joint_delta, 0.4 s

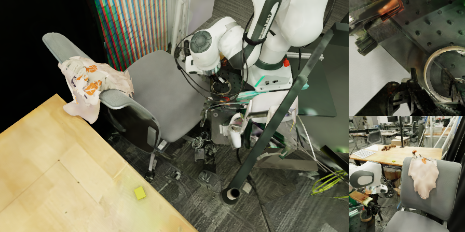R joints 10 -2 11 -172 -17 147 -9, 192 43 -116, -29 -30 -91, -71 70 0, 39. Camera 336 652 686, 2 -46 -89, -100 -7 1

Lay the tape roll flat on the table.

R492533492512484511522501
